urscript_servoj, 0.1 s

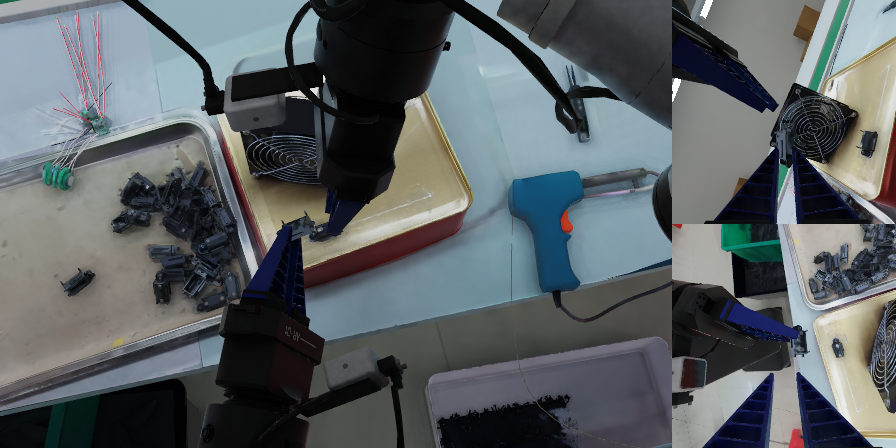R joints -88 -30 57 -55 -103 97 -122, 385 -12 216, -34 35 -87, 90 -14 -41, 25. L joints -28 42 -80 -114 -72 65 51, 383 25 179, 91 -42 -1, -18 -37 -91, 15. Camera 157 36 855, 32 -7 -94, -22 -97 0
servoj([-1.5344, -0.5225, 0.9865, -0.9658, -1.8000, 1.7002, -2.1327]) # right
rq_move(194) # right
servoj([-0.4879, 0.7302, -1.3981, -1.9945, -1.2605, 1.1276, 0.8826]) # left
rq_move(217) # left

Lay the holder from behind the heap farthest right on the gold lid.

servoj([-1.5519, -0.5355, 1.0360, -0.9700, -1.8480, 1.6720, -2.1385]) # right
rq_move(196) # right
servoj([-0.5013, 0.7510, -1.4189, -2.0030, -1.2693, 1.1141, 0.9443]) # left
rq_move(255) # left
